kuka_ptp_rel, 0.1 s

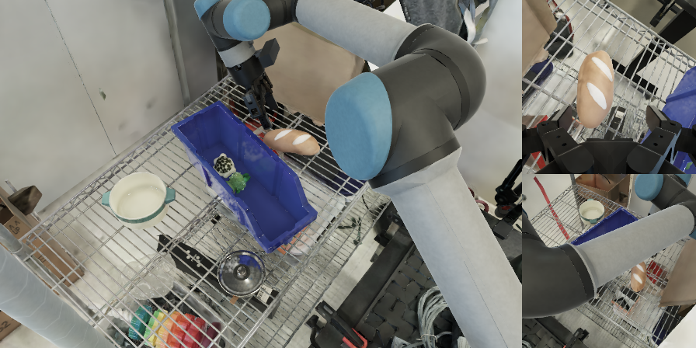R joints -195 -28 40 -72 -102 131, 721 -109 109, -53 -8 -85, -53 81 26, 84. Camera 262 404 825, 40 -42 -81, -72 -69 0

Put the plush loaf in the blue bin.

PTP_REL {A1 -0.07, A2 -0.12, A3 0.31, A4 -0.25, A5 0.18, A6 0.13}
